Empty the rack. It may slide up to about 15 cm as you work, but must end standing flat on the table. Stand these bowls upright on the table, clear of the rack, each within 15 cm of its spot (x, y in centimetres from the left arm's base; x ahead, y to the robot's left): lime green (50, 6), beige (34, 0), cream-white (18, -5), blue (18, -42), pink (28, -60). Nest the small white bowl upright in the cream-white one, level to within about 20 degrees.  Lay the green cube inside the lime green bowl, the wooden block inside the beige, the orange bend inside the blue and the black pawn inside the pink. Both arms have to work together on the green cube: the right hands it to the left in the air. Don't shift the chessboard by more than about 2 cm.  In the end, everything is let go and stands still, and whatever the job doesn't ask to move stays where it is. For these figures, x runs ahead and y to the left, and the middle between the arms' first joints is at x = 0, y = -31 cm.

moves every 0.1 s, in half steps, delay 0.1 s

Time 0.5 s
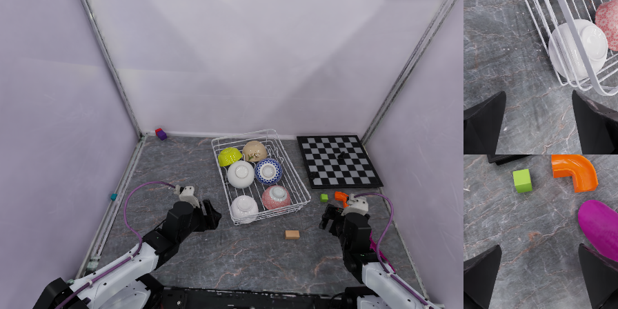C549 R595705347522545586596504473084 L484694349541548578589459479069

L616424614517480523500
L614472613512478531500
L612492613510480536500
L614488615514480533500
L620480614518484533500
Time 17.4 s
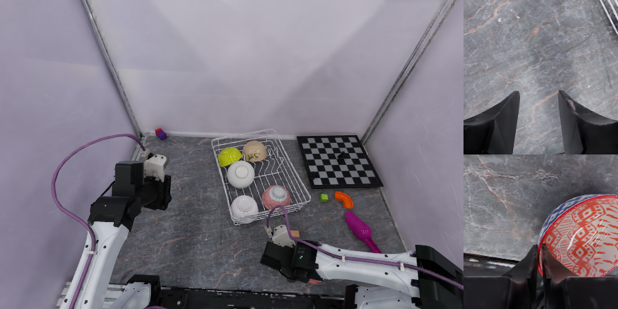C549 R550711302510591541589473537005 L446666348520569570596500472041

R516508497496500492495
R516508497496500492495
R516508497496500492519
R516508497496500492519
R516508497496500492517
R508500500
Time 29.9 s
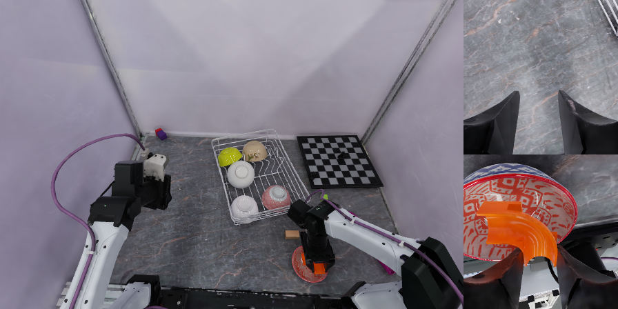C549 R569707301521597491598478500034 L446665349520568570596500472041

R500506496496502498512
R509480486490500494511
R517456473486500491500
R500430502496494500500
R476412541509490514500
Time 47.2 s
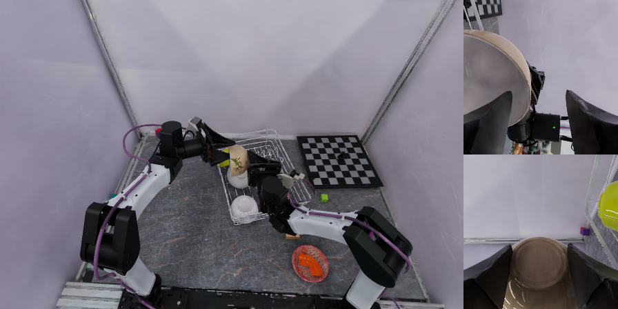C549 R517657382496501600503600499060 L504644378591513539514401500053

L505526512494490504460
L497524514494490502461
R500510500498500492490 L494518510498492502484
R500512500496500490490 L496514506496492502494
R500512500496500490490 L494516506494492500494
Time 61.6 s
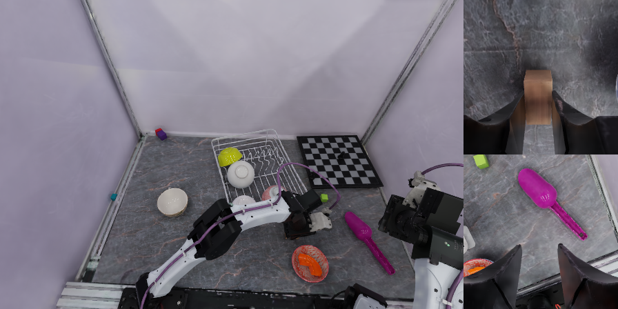C549 R612661321529571564591499459040 L560720337539592499498500400024

L496500498
L498500498500498500490
L481492485498498504490
L465482472494498510490
L457450472496500508490
L451418474500500504490
L421394476
L401372483506500496490
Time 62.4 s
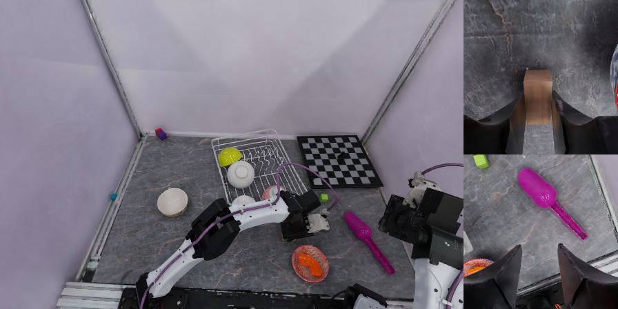C549 R612661321529571564591499459040 L555720335534594496497497400024

L371364484508500494490
L351366487510500494490
L336384494508500494490
L332404496508502494490
L332428508506506494490
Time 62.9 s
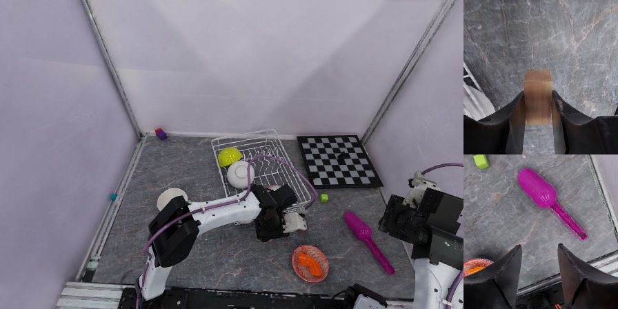C549 R612661321529571564591499459040 L528702329531595496497496400024

L333444520506508494490
L331460534504508492490
L328474538504510494490
L328480538504510492490
L330482536504512492490
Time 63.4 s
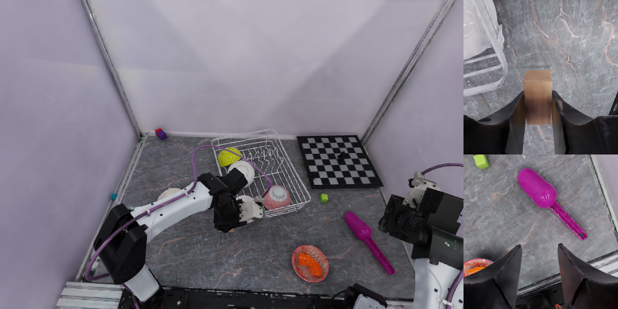C549 R612661321529571564591499459040 L494696335532595496498496400024

L336482542506510490490
L340484546507506488490
L357486565507502488490
L372488580505500488490
L395492609510496490490
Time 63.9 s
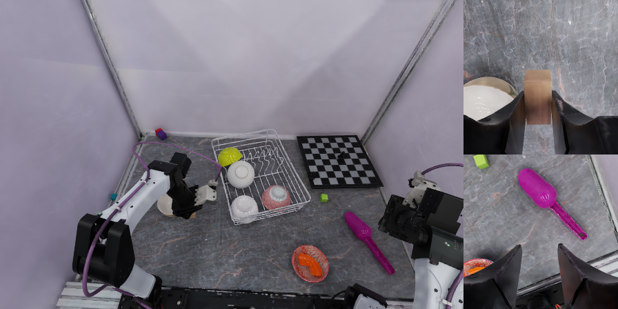C549 R612661321529571564591499459040 L461695348536593498505496400024

L411496639516494491490
L439506601514494493490
L463512558508496494490
L487504521506500496490
L499492512508500496490
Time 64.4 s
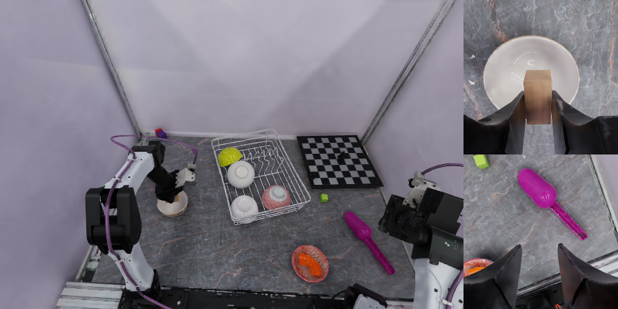C549 R612661321529571564591499459040 L446700365539592499510495401024

L499486512510500498490
L499484512510500498490
L499484512510498498490
L499484512510498498490
L498484510508498498490
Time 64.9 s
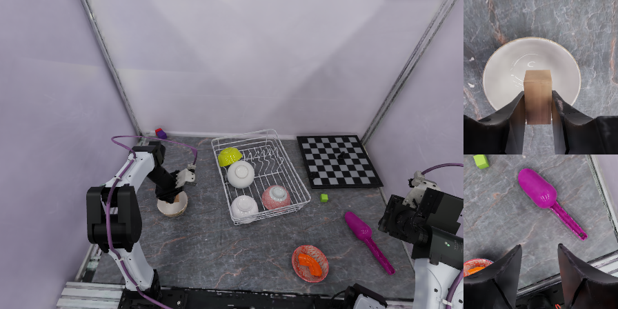C549 R612661321529571564591499459040 L446700365540592499509495401024

L498484508508498498490
L498486504506498500490
L498486504
L500486502
L500492500
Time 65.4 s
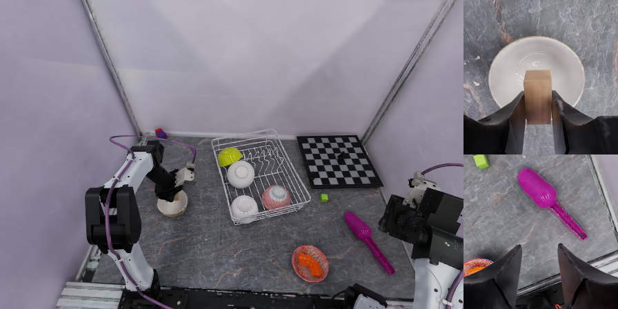C549 R612661321529571564591499459040 L446699366540591502510498401024

hold
hold
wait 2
R500504494498514504500 L499504512504500500490
R501508488496530510500 L499506524510502500490
R462514502495532518487 L495532530512502499490
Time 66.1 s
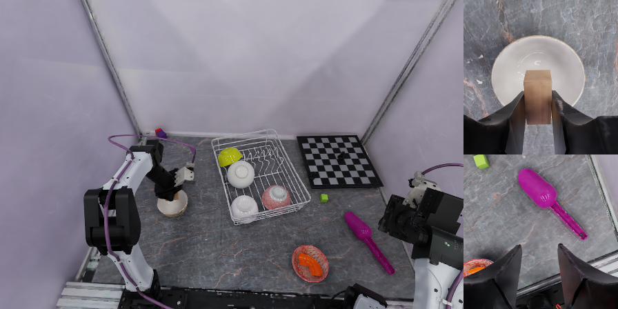C549 R612661321530571563590500457040 L446698367540591504510500401024

R423520518493528526487 L493556530512500499490
R372526536489510529479 L495586512504500500490
R350528545485504531488 L494608492494500500490
R342530546479502525491 L497604480488502501490
R342528544477504521500 L497596476484502501490
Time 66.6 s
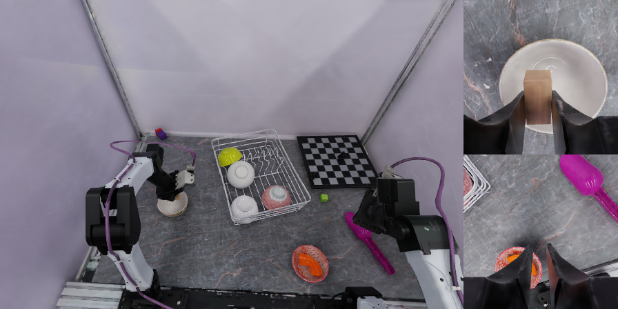C549 R593664327518577561591510460017 L445704370540591510511506401024

R346530542475506511500 L497570478486502501490
R350530537476506507500 L497552480488502501490
R355530533476506499500 L499538472486502499514
R361528531478504495500 L498532460480502499512
R365530529479504487500 L499508446474502499511
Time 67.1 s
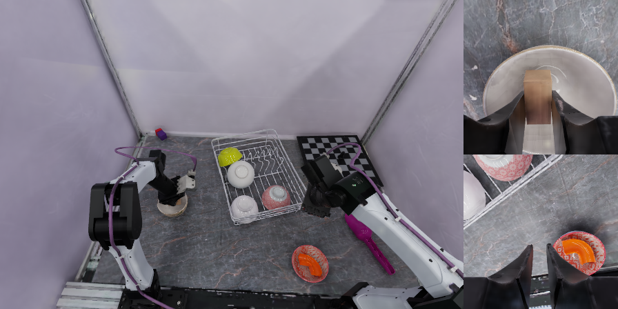C549 R554671338504589546594513468016 L445712369540591507511503401030

R369532526479502481500 L501482434470502499500
R375532522481500475500 L498444454476492501500
R381532522483498471500 L495406486488482503500
R370534536493498478500 L494384508506454506500
R356536551503496488500 L492380506514428509500
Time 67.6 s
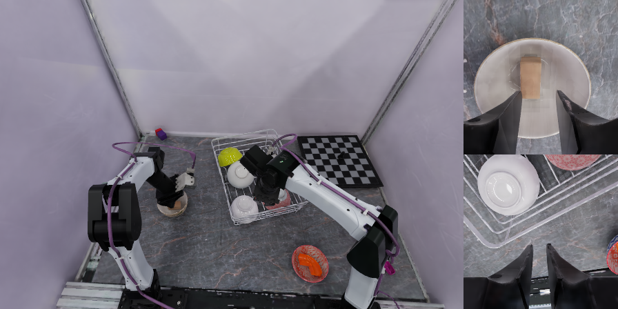C549 R521677347505593537596505473016 L445704367541591503515497401036

R403546533504498490500 L497394472514406503500
R456556508499500484500 L500406454514392499500
R511544483495502480500 L507422442515386487500
R525524485497504482500 L511432441517384477500
R525518485499504484500 L508434450522388465500
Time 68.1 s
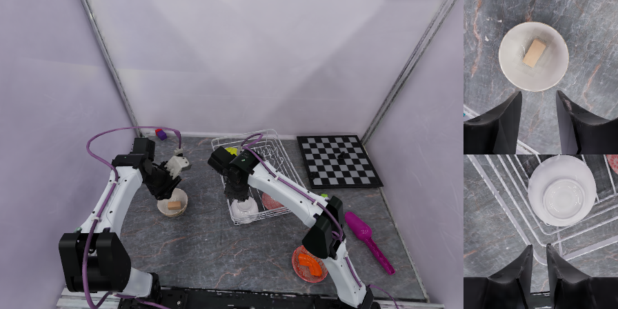C549 R503684354504592538597505477016 L444680360532587537563510423036

R523514487499504486500 L506432456528392457500
R519510489499504488500 L504442464528416461500
R517504489501504488500 L505452470528438467500
R518502491501504488500 L501478488517460481500
R518502491502502490500 L496502502508476490500
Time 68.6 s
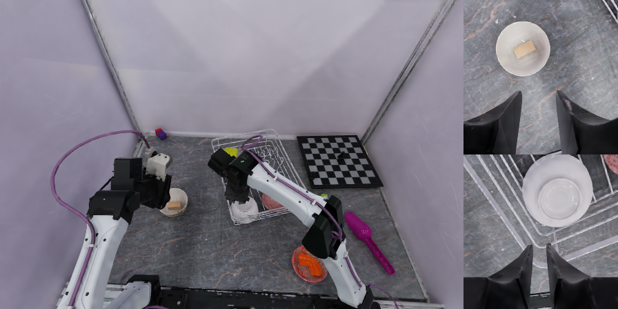C549 R504686353506593537597503477016 L446665349524571566593503462036

R515504489500502490500 L495516516500484496500
R513504489500500492500 L493524520496490500500
R512500491500500494500 L493522520498492502500
R508500494 L493520520498492504500
R506496496 L493520520498494504500
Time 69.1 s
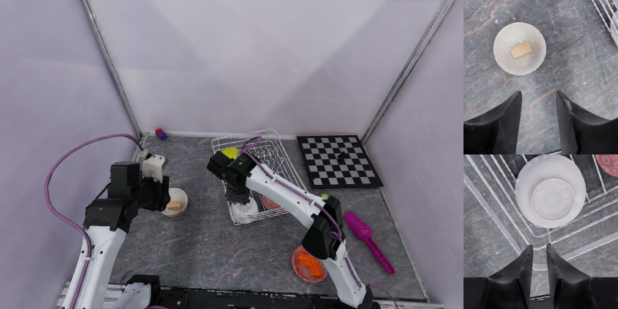C549 R506687352511592538597498476016 L446663347523567570595499470036

R502494498 L493516516498494504500
R500494500 L497510512
R498490500 L500502506
R498490500
R498490500
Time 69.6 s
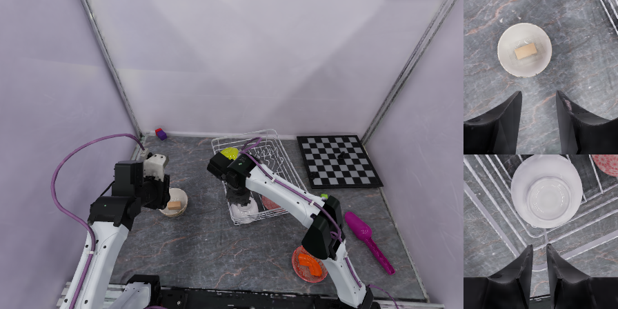C549 R506688352512592537597497476016 L445665349519568570596501473036

R498490500
R498492500
hold
hold
hold
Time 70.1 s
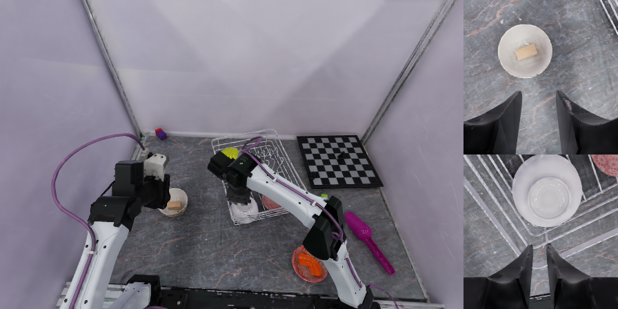C549 R506687352511592538597498476016 L445665349519568571596501473036

hold
R488502509502500504500
R479502515506502508500
R471522511506502510500
R464542510506500510500
R478562493502502504500
R493568478498502498500
R495546470
R490520468502504502500
